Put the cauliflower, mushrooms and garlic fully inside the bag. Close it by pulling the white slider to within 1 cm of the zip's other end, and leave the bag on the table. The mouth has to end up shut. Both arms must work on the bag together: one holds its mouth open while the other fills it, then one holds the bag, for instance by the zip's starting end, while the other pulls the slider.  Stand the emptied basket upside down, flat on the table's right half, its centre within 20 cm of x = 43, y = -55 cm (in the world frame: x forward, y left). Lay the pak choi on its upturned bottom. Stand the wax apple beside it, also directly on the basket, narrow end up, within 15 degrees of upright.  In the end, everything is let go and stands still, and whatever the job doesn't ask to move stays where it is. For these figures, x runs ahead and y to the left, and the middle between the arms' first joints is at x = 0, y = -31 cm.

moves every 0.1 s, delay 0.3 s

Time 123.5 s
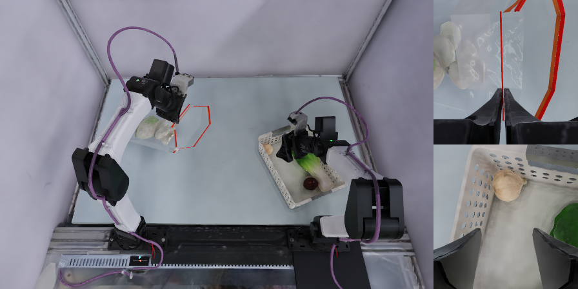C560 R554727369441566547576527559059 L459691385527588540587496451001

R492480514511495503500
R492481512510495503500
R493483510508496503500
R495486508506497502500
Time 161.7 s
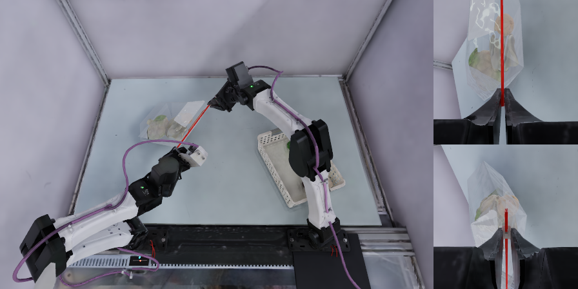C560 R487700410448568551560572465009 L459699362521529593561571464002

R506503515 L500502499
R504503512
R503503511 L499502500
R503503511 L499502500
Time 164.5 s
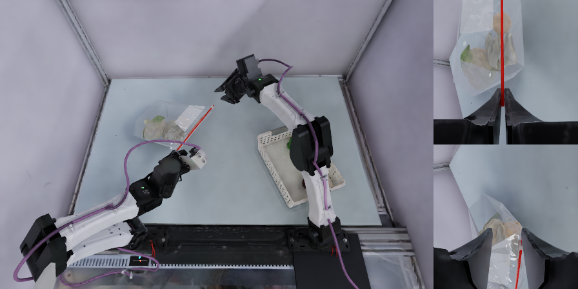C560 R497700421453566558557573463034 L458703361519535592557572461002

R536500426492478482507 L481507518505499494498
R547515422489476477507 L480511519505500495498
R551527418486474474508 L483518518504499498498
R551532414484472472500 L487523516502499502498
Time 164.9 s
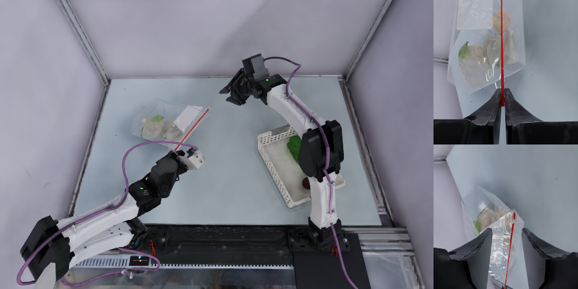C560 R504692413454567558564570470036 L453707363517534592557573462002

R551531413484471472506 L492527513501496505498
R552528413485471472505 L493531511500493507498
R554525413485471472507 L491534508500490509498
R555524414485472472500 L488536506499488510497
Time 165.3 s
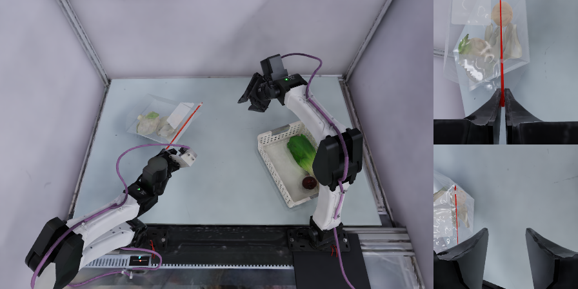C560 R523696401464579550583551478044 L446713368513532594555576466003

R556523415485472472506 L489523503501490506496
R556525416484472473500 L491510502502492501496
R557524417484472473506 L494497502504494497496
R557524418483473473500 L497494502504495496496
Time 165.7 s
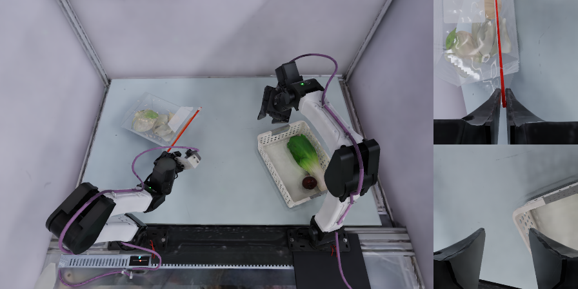C560 R545700385481589542597523494053 L444726370501538592545582465005

R557523419483473473506 L498495502503496496496
R557522420483473473500 L499496502503496496496
R557522422483473473506 L499497501502497496496
R557522423483473474500 L500498501502498497497
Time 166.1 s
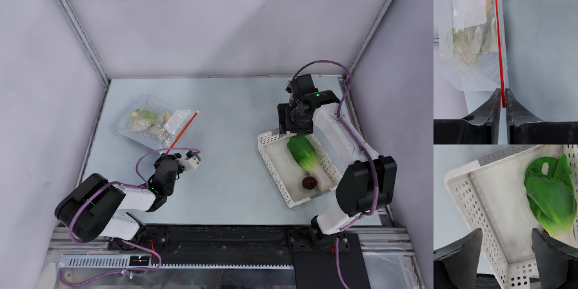C560 R564704371499593536599497510059 L443725370499537593545583468004

R537518439484478481500
R517515454485483489500
R499512469486487495500
R492516471486490499500
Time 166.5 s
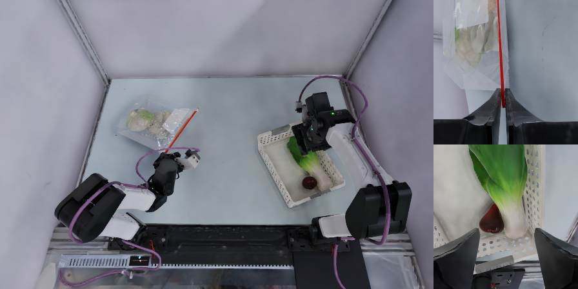C560 R583706358517593534594474524063 L442725370497535594547583471003

R490516471486492500500
R489517471486492501500
R490514473487494502500
R493509477490496502500
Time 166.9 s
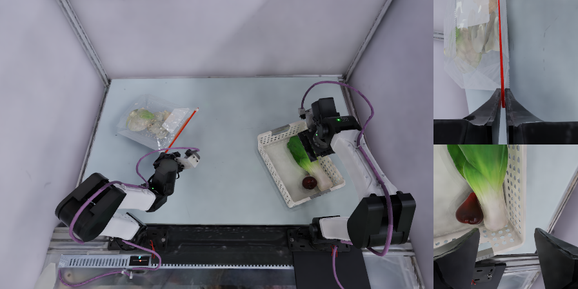C560 R584706357519592534591471528063 L442725370497534594548583471003

R495505483493498502500
R496502489496499502500
R497500494
R499499498
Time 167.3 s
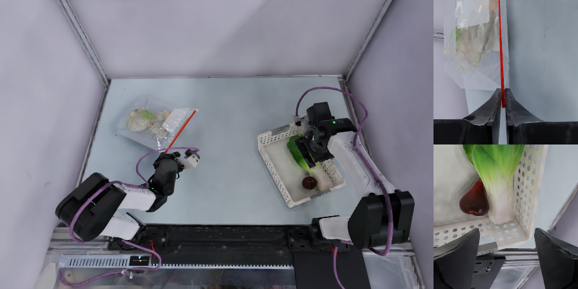C560 R582710351518595525590474536063 L442725370497534594548583471003

hold
hold
hold
hold
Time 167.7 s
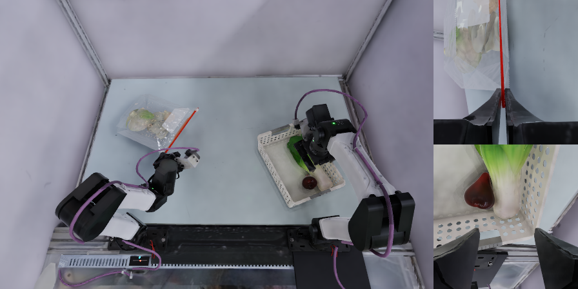C560 R582710350516596524590476537063 L442725370497534594548583471003

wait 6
R502516506500502500500 L501500499499500500518
R504532509500505500500 L502499499499500500518
R506543512500506500500 L507494497500500501525
R507547514500506500500 L511485496502500501511
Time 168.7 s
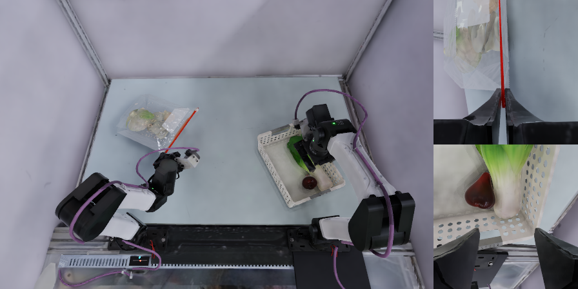C560 R582710350516596524590476537063 L442725370497535594549582471005

R506540518502506500500 L518474495501498499508
R505534519504505500500 L521464495500495496500
R505529518504504500500 L525457499494490491505
R505528515504503500500 L524458499487486487505
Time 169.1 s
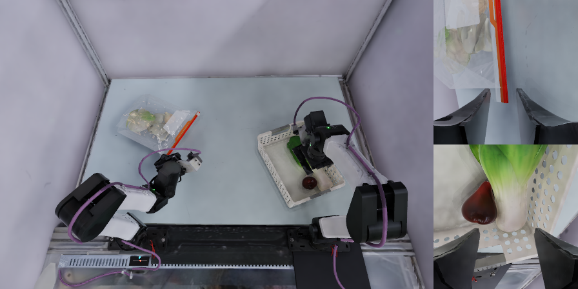C560 R584724352517596520591476535063 L447727366502541591549579464030

R506527513503503500500 L519466497479483484508
R505527512 L515473492473482482505
R504520510 L515479488469482481508
R503513507 L517484487467483480505
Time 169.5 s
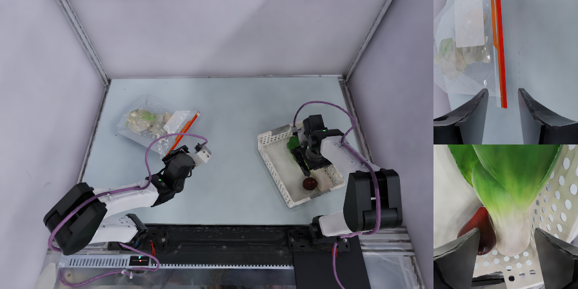C560 R585732355517596522592476532063 L459715367502550586566564461037

R502506505501500500485 L517485486466484479508
R502504503501500500485 L517482485466485478505
R501505501500500500473 L520478485467485477508
R501505500499500500483 L524475486468486476505
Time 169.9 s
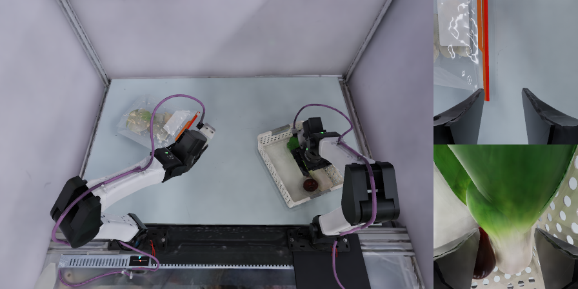C560 R585735357518596524592475530055 L467710366503574568585534459045

R501504500499500500471 L526474486469487475508
R501503500499500500475 L526472486469487475505
R500503500499500500460 L527471487469487474508
R500502500499500500460 L528468488470488473506
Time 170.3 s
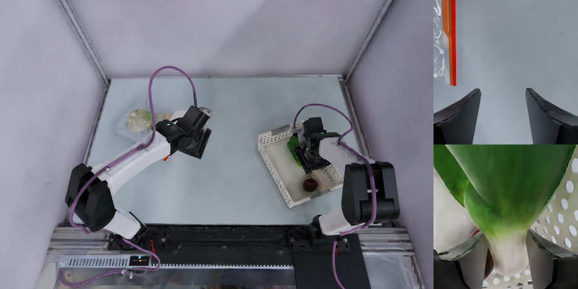C560 R585735357518595524592475531042 L474705364513588546595503468053

R500502500499500500460 L529468488470488473509
L530466488471488472505
L522471491480493479500
L514478493489497486500
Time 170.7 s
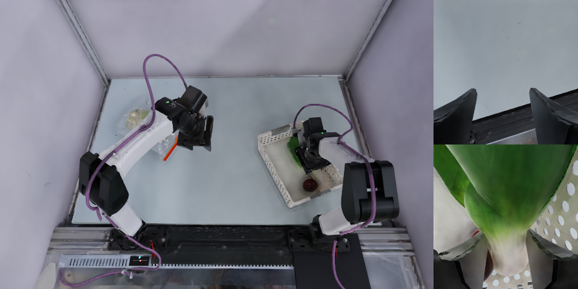C560 R586736357518596524592475531042 L482700362530593522595472489062

L506482496497501493500
L503484500501503496500
L501485504504504497500
L500486506505504497500
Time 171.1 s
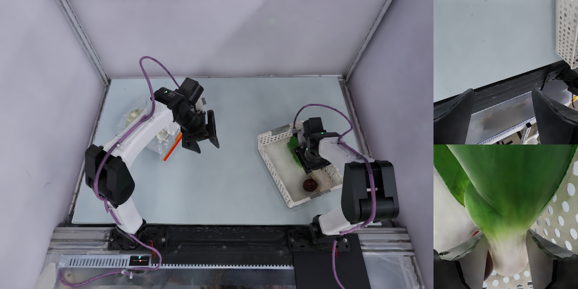C560 R586736357518596524592475531042 L487696359543590507590457506065

L499489505505504498500
L498494503504503499500
L497497502503503500500
L498498501
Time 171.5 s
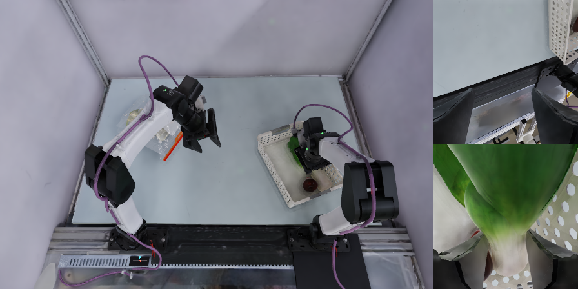C560 R586736357518596524592475531042 L488693360545589507589454505065

L499498500
hold
hold
hold
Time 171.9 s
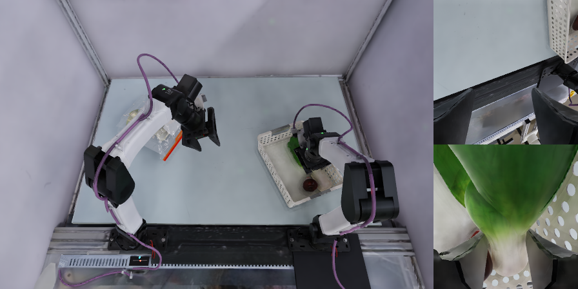C560 R586736357518596524592475532041 L487693360545589508589454501065

R498486498
R495472495
R495470495
R495457496
R494449498
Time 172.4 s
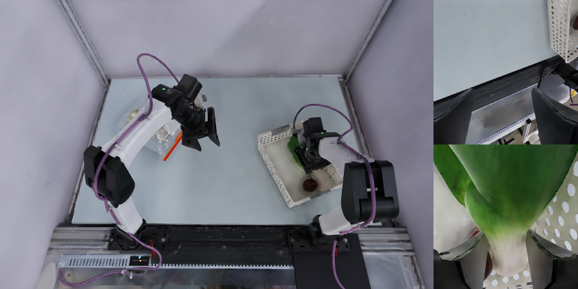C560 R586734356518596522592476532041 L487693360545589508589454501065

R494445500502502500490
R496444504502502501490
R500446507
R501455505500503501490
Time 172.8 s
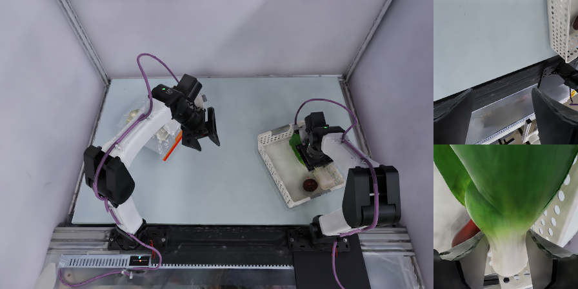C560 R585725357518596523592476532041 L487693360545589508589454501065

R506466514500503502490
R512479521498504503490
R513485523497504503490
R514489531499503503490 L503500500
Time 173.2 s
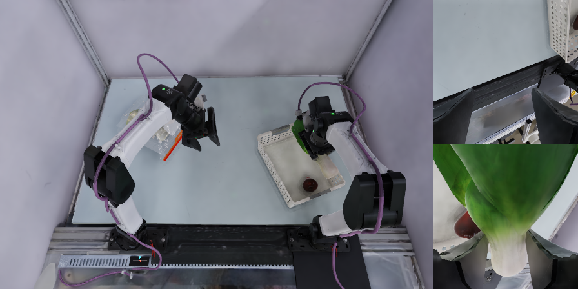C560 R586711363517595525592476529041 L487693360545589508589454501065

R513490533500501504490 L506501500
R515491538501501504490 L509502500499499499500
R511491529502501503490 L508502500
R511491530502501503490 L517503499499500498500
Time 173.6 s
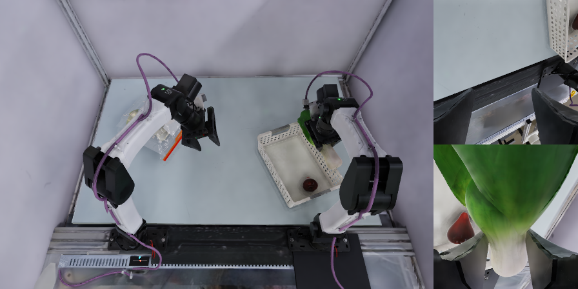C560 R590711371516596522594479525041 L487693360546589508589454501065

R510490532502501504490 L526504497499501497500
R514489542503502504490 L534505496498501497500
R512491532502502504490 L529506499498501497500
R511492528501502504490 L535508500497500497500
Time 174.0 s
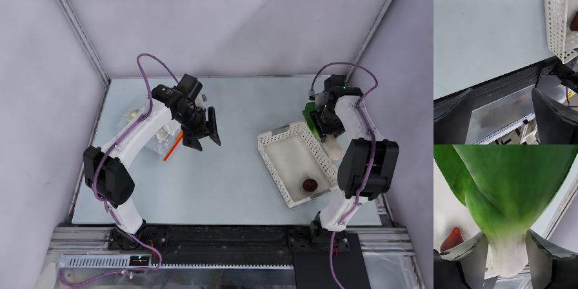C560 R595712381514597521595481523041 L489692359546588508588453502065

R510491528501501504490 L540511501496500496500
R512489537502501504490 L549513499495501496500
R509491528501501503490 L541512499495501496500
R510495524500502504490 L543511499495500495500
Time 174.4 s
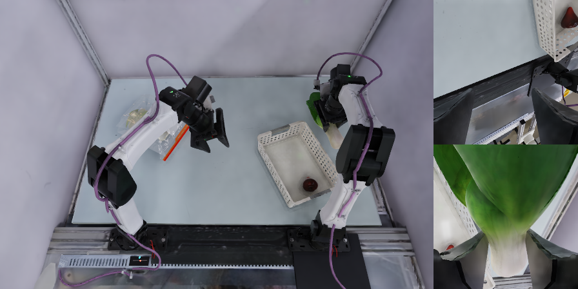C560 R601713395512597523597484519041 L499692357549587507587451502065

R511497523499502505490 L545511498495500495500
R514496529500502505490 L551510497495500494500
R517505525500502505490 L557512495495501494500
R515513515499502505490 L557514495494501494500
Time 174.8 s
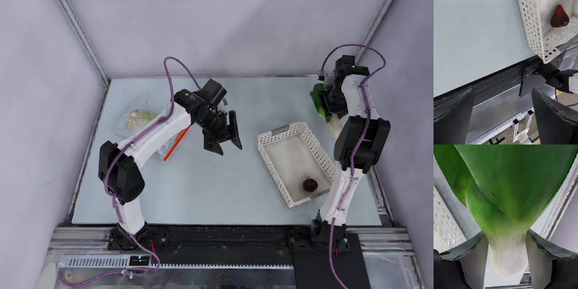C560 R606715406510597524598486516041 L510693356552585505585447503065

R512516507499502505490 L555513496494501494500
R510516505500501504490 L555513496494501494500
R509516506502501503490 L555513494494501494500
R509516508504500502490 L555513494495501494500
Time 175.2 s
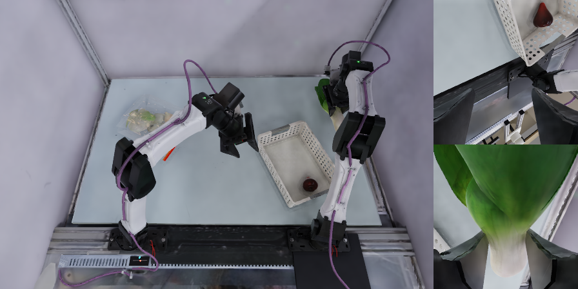C560 R612721411507597522599490512041 L523695354556583502583444503065

R505518507504500502490 L555513493495501494500
R502519505503499502490 L556514493494501494500
R500517506503499501490 L554514493494501495500
R499515507503499501490 L554518493494501495500
